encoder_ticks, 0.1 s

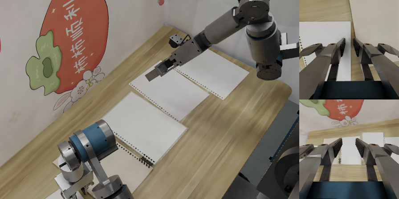R joints 150 -110 -115 -97 1 124 37, 469 -31 262, 57 13 -81, -1 -98 -17, 40. L joints -106 -101 108 -108 7 115 -4, 480 313 28, 20 -5 -98, -21 -98 1, 24. Camera 93 473 953, 38 -48 -79, -79 -62 0
3752,799,744,939,2056,3463,2473,40,845,897,3277,816,2131,3351,2007,24

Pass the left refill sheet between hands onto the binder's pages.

3752,799,744,939,2056,3463,2473,40,844,896,3273,824,2129,3349,2007,24
